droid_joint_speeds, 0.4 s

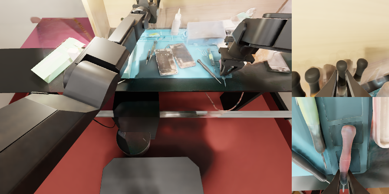R joints -78 47 98 -91 -103 -50 68, 558 -286 18, -11 2 -99, -13 -99 -1, 12. L joints 57 7 -22 32 20 -4 -3, 872 -6 116, 93 -36 -10, -35 -93 10, 15. Torso joints 120. Base. Camera 219 26 419, 50 0 -86, -1 -100 -1

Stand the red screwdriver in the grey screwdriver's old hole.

[0.00, 0.00, 0.00, 0.00, 0.00, 0.00, 0.00, 1.00, 0.00, 0.00, 0.00, 0.00, 0.00, 0.00, 0.00, 1.00, 0.000, 0.000, 0.000, 0.000]
